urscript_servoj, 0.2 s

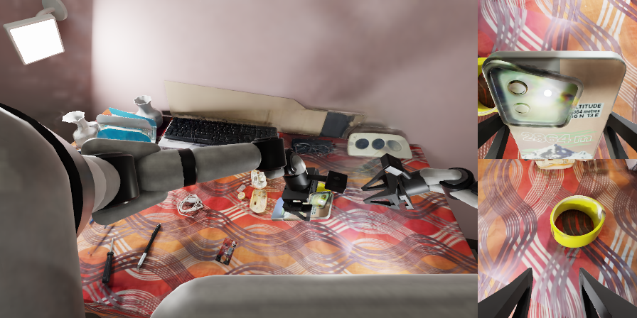R joints -2 75 -18 -96 27 -13 -61, 445 -300 128, 17 72 -67, 97 -23 0, 41. L joints -43 17 -71 -95 -4 33 -54, 408 -130 132, -16 -44 -88, -92 38 -3, 78. Torso joints 686. Base. Camera 66 58 667, 69 0 -72, 0 -100 0
servoj([-0.0405, 1.3058, -0.3085, -1.6669, 0.4725, -0.2353, -1.0695]) # right
rq_move(139) # right
servoj([-0.7499, 0.2992, -1.2318, -1.6564, -0.0700, 0.5705, -0.9469]) # left
rq_move(33) # left
set_torso([0.686])
set_base([0.000, 0.000, 0.0000])

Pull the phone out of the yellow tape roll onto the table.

servoj([-0.0254, 1.5134, -0.3551, -1.7876, 0.5220, -0.2083, -0.9527]) # right
rq_move(142) # right
servoj([-0.8232, 0.2343, -1.3765, -1.6601, -0.1595, 0.6877, -0.9640]) # left
rq_move(69) # left
set_base([0.000, 0.000, -0.0005])
